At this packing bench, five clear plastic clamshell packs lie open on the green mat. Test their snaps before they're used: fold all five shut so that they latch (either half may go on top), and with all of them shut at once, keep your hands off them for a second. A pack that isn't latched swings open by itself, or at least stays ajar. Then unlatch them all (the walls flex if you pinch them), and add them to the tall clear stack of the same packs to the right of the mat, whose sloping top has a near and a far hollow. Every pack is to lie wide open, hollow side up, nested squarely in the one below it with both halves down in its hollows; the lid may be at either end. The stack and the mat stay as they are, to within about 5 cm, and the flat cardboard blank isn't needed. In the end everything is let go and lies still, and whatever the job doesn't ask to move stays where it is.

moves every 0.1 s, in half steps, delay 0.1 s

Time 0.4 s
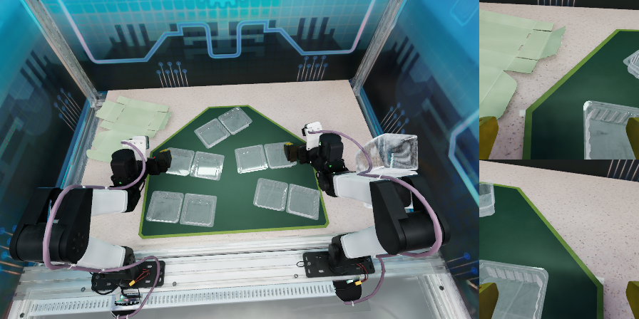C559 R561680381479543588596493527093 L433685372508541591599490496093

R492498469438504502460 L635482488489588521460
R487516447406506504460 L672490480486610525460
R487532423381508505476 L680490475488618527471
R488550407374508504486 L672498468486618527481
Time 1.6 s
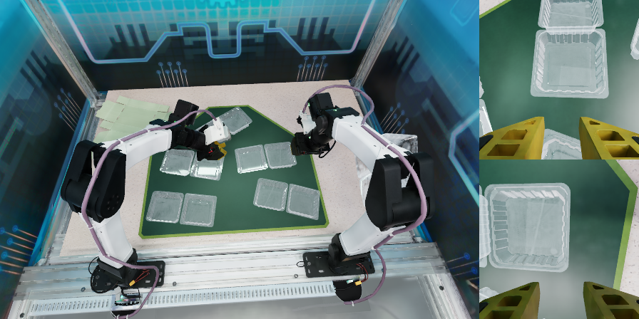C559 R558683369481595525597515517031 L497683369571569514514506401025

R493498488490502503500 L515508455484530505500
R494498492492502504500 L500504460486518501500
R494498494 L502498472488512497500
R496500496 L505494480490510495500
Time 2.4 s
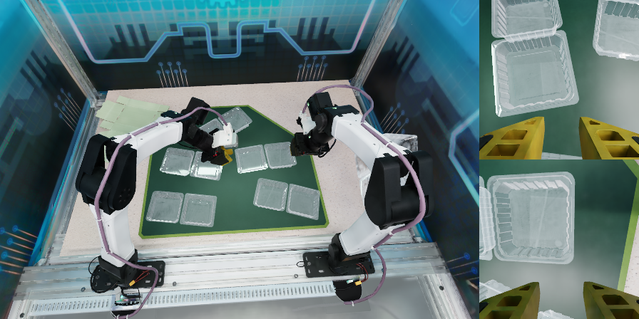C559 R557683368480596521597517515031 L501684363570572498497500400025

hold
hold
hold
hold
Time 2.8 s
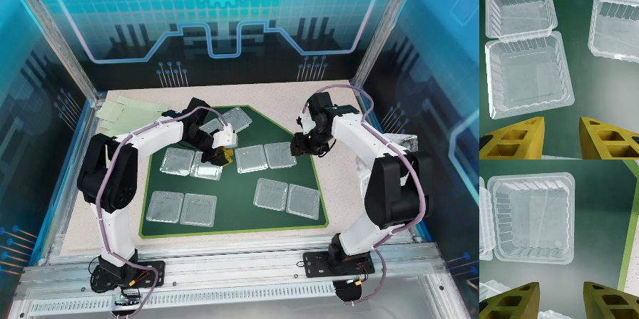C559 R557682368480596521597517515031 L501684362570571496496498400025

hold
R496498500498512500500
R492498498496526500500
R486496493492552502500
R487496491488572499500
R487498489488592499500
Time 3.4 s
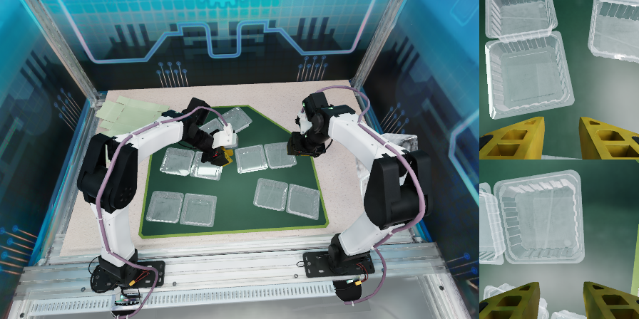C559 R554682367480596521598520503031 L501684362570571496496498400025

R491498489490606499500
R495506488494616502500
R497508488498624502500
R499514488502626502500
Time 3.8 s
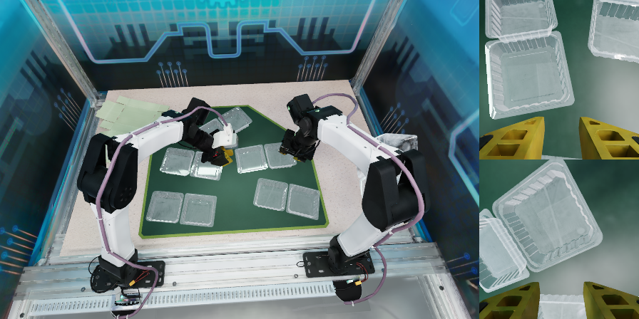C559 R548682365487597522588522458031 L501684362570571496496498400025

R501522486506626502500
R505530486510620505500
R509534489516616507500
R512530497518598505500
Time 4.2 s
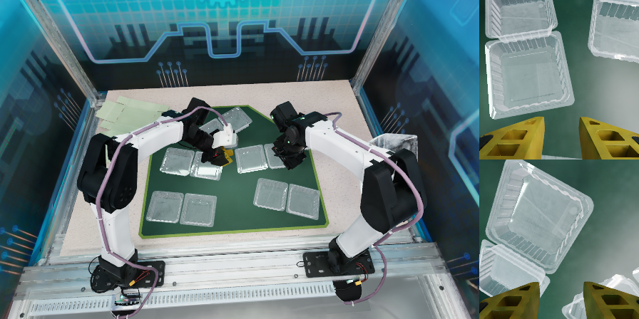C559 R544684362497597526553524418031 L501684362570571496496498400025

R514522503520580503500
R517512509516554501500
R522510507512534497500
R524510505508520494500
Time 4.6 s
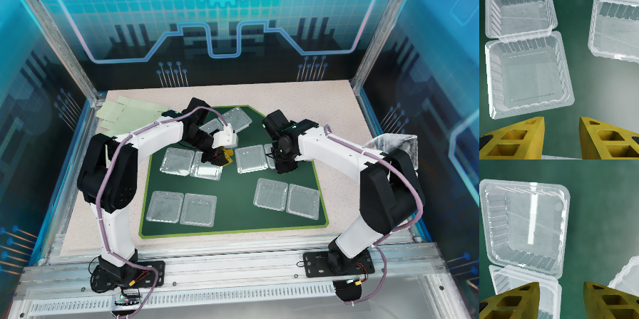C559 R542686361502595531521529407031 L501684362570571496496498400025

R524510501506512492500
R524510501505508490500
R524512499505506490500
R520508499504504492500
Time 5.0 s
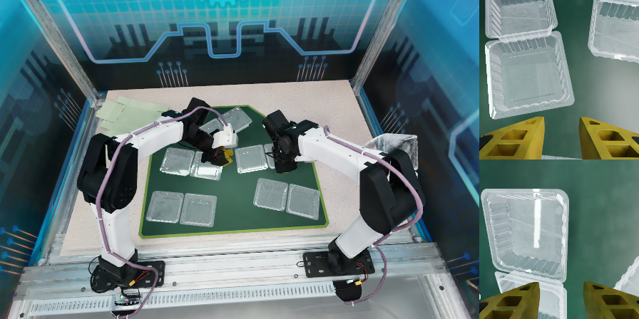C559 R543687361504595532516531406031 L501684362570571496496498400025

R514504501504504494500
R506496504
R502492504
R500494502
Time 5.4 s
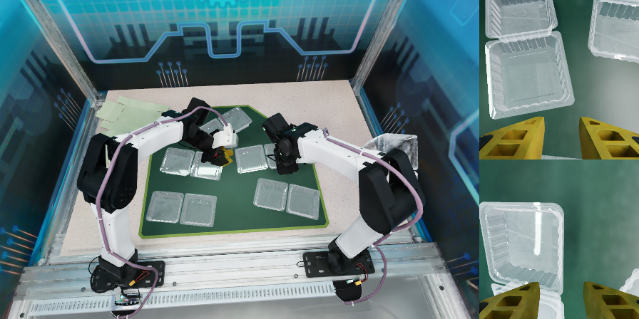C559 R545688361508594533515531406031 L501684362570571496496498400025

R498494500
R498496500
R498496500
R498496500
R498496500
R498496498
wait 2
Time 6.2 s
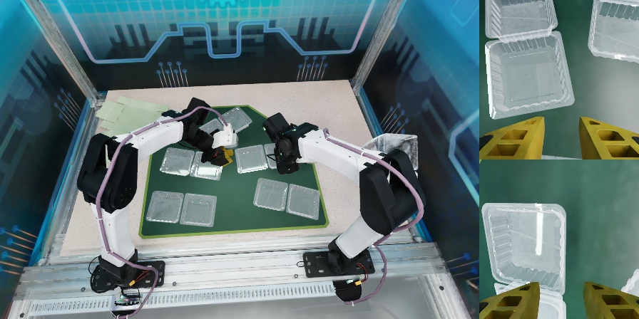C559 R545688361508594534515532407031 L501684362570571496496498400025

hold
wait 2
R502520506
R503540512496500500500
R507560518
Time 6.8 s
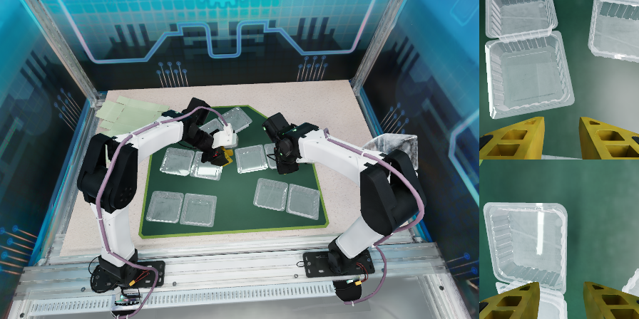C559 R545688362508594534515533407031 L501684362570571496496498400025

R507578522
R509582525494500500500
R507574524
R503550520
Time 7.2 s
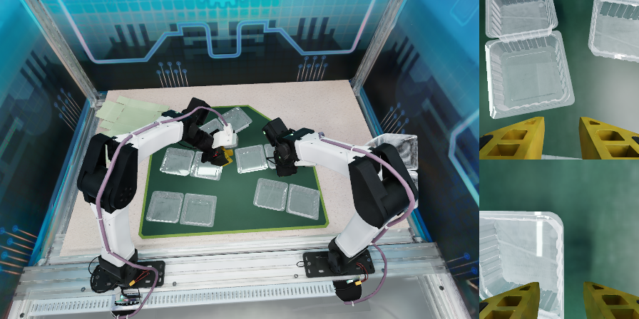C559 R546696364509594534513532406031 L501684362570571496496498400025

R499534514498494502500
R500526508496494502500
R502526502494494500500
R504528498492496500500
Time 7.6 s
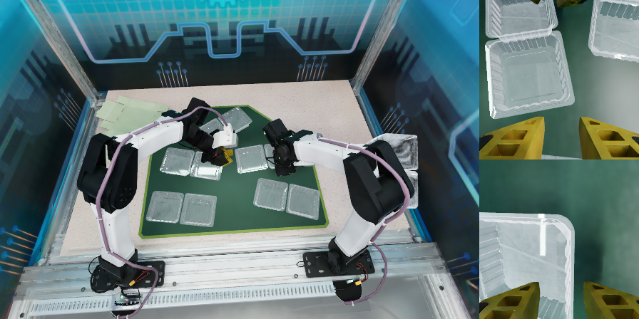C559 R546698366507593536513535407031 L501684362570571496496498400025

R506528496492496500500
R506524496492498498469
R502514498494498500469
R498504500498498500490
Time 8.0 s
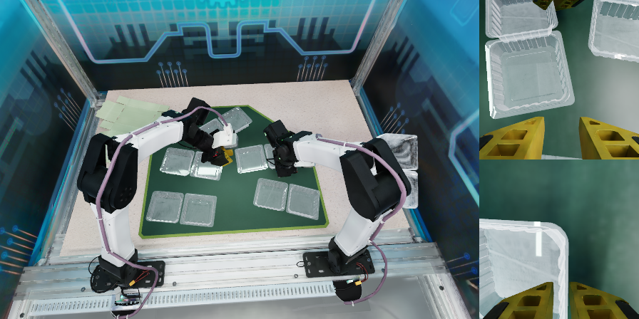C559 R547701366508594533514532406008 L501684362570571496496498400025

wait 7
R500498500
R500494502
R506484506498492500496
R509474515500486500496
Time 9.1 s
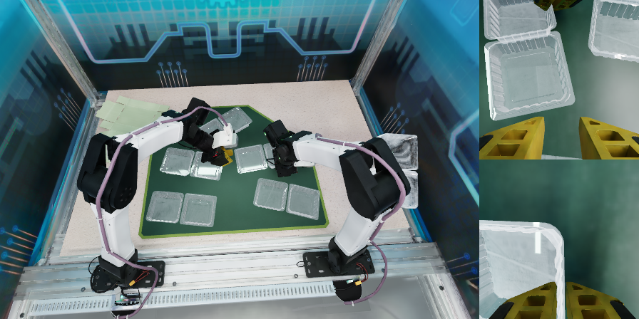C559 R547701366507594533515532406005 L501684362570571496496498400025

R529474544500460500496
R548476571502434500496
R552478595504410498495
R540480603506394498495
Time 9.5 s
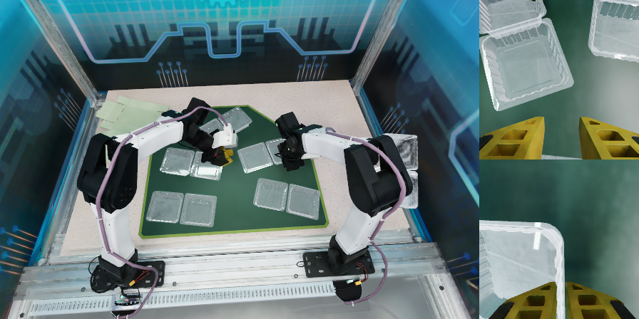C559 R553701373500595531530529409005 L501684362570571496496498400025

R514482597508384500495
R501484586508380500496
R486482567506380500495
R477480553504380500495
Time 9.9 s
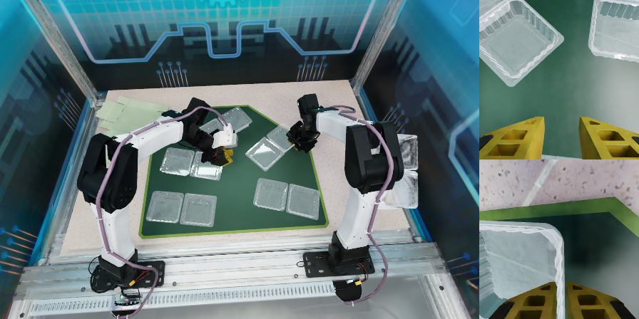C559 R559701391484595529569531435005 L501684362570571496496498400025

R464480538504384500495
R456480525502386500495
R453482511500392500495
R452484503498394500495
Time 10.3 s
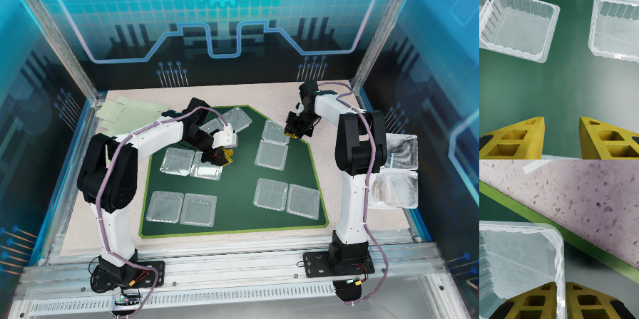C559 R554701402471594518593532482005 L501684362570571496496498400025

R452484493496402500495
R451484485496408500495
R458484473494430500495
R468484466492450500495
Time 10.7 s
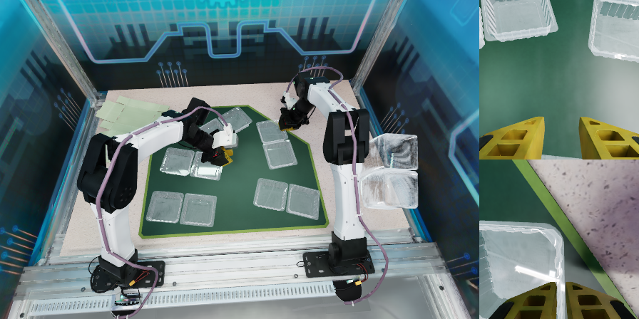C559 R549701407466594506592531524005 L501684362570571496496498400025

R480494465492472500496
R488504473494484500495
R489508479496490500495
R489510481494494500495
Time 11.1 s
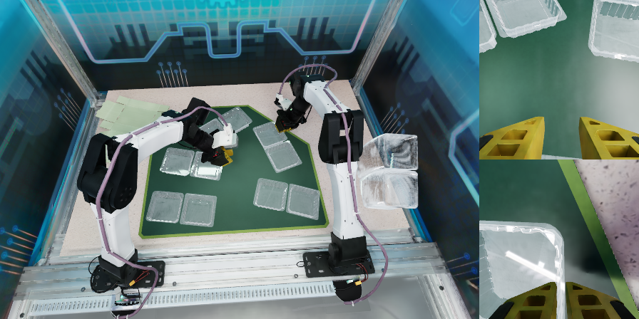C559 R547701405466594500587531537005 L501684362570571496496498400025

R489508483496494500495
R491508483496496500495
R491508483496496500526
R491506485496496498526
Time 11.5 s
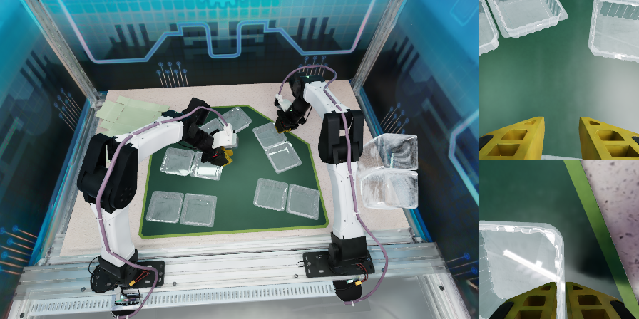C559 R546702405465594499587532538009 L501684362570571496496498400025

R491504485496496498518
R491500489
R493500490
R494500492
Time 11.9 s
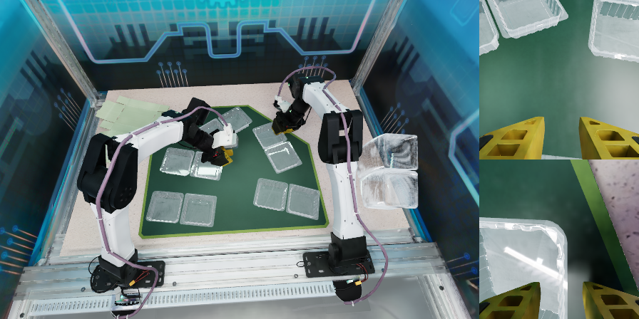C559 R545703404465594498586533538030 L501684362570571496496498400025

R500498494
R502496498
R512480499
R520464499
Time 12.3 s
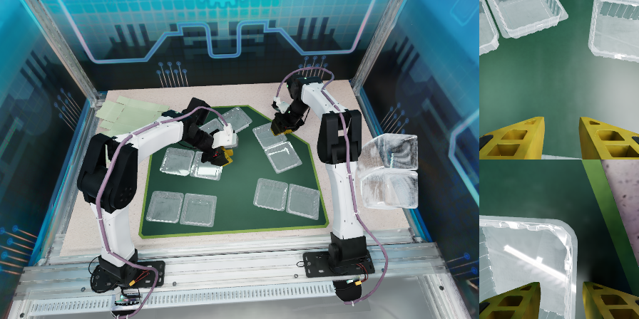C559 R545703403466594497586533539030 L501684362570571496496498400025

R524438499500502498500
R522414503502504498500
R506408472493538484500
R490410435484572471500
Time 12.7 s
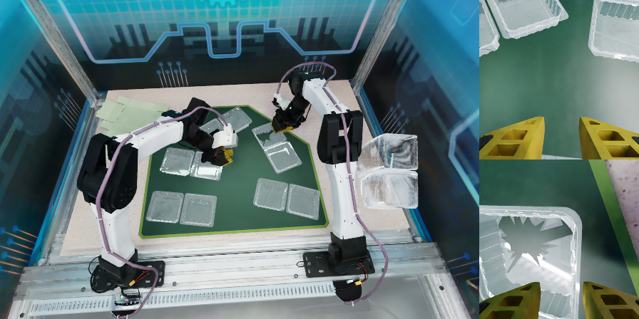C559 R545697402466594496586533539030 L501684362570571496496498400025

R486412405482598463500 L504498498
R472400400492608459500 L510496497500498498500
R485408411506616460500 L518490495502496498500
R505426424516624463500 L526486496502492496500
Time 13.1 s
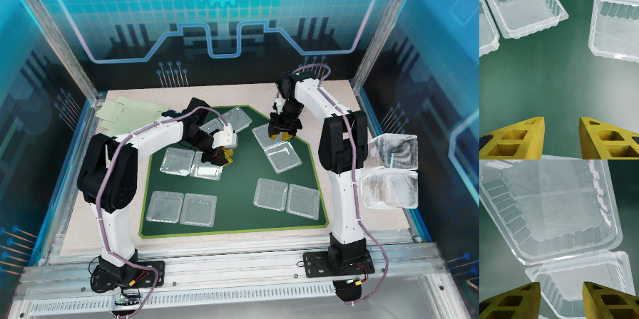C559 R541688385482598493598518501030 L501684362570571496496498400025

R522450427526630468500 L526486496504494496500
R524460433536630470500 L520486497504496496500
R520464469535598480500 L508488500504496496500
R511464509533566490500 L504488502506496496500
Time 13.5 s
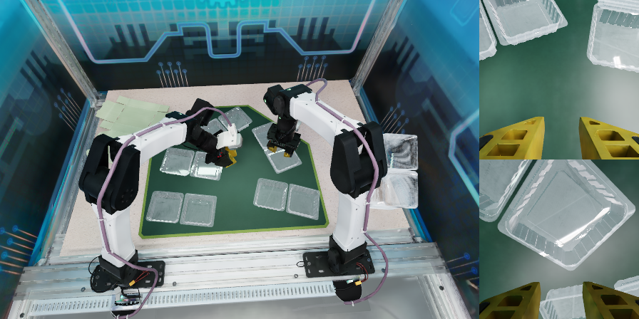C559 R542684367501600499588499452030 L504684362570571496498496400025

R510470533528540498500 L502488502506498496500
R514476531522526499500 L502488502506498496500
R513476523518518499500 L502490498
R511474521516514499500 L500494498
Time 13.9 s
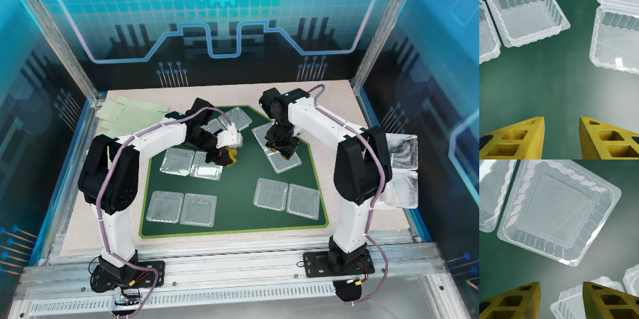C559 R541683367505600506578500437030 L504683362571571497499498400025

R509476517514510501500
R507480512510506501500
R506488508506502500500
R504496504
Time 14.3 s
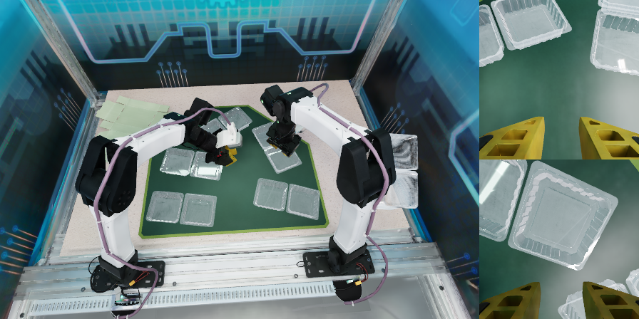C559 R542680369505599512575504434030 L504682362571570499499499400025

hold
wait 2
R504504472510526499500
R511508445520554497500
R518510427528570496500
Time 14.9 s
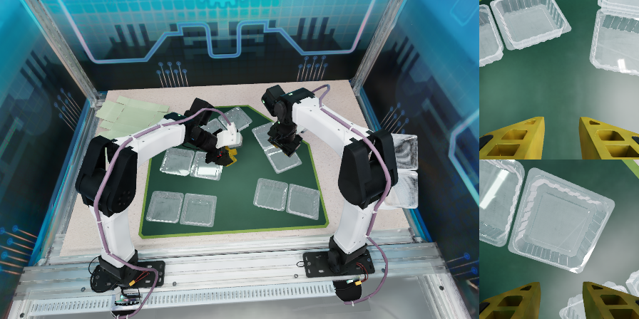C559 R544680367507599514570505429030 L504682362571570499499499400025

R514506435534572496500
R508504468528556498500
R505506490518538499500
R502506504510522501500
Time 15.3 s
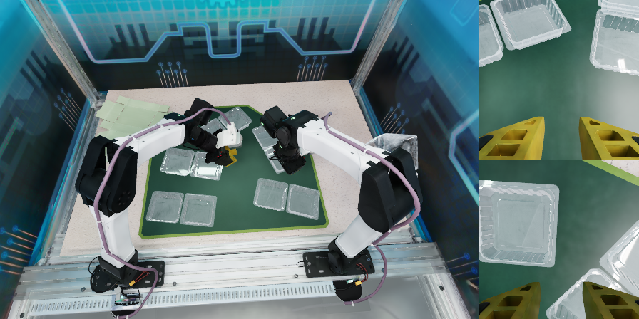C559 R547681356515596522547513413030 L504682362571570499499499400025

R498508500506512498500
R498506496
R498506494
R498506494
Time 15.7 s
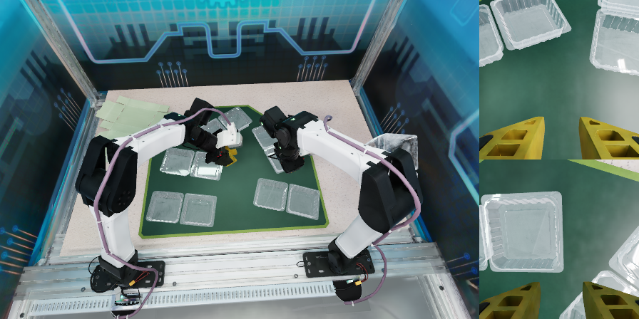C559 R547681358516595525540517410030 L504682362571570499499499400025

R496506492
R496506494
R498504496
hold
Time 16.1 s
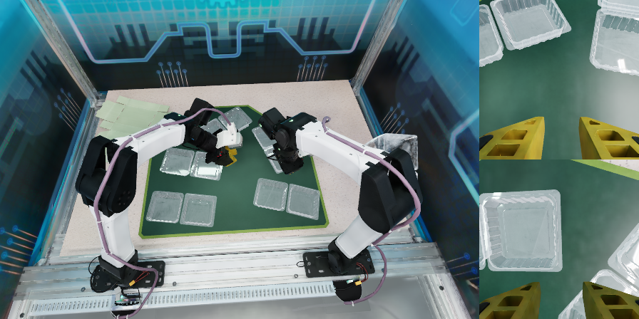C559 R547681357516595526540517410030 L504682362571570499499499400025

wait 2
R506522508498498500500
R509542517
R516576531498496500500
R519600545498494500500
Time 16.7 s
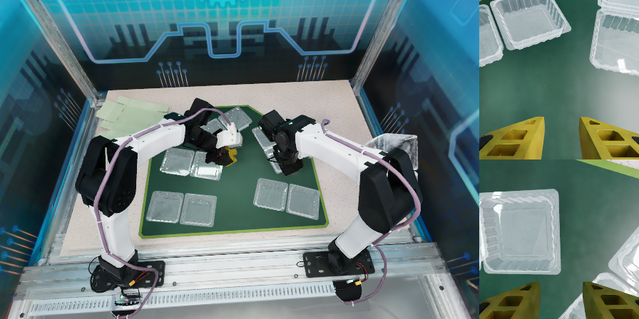C559 R548684357517595526540518410030 L504682362571570499499499400025

R517602547498494500500
R509590545500492502500
R500566540502492504500
R500554534502492506500
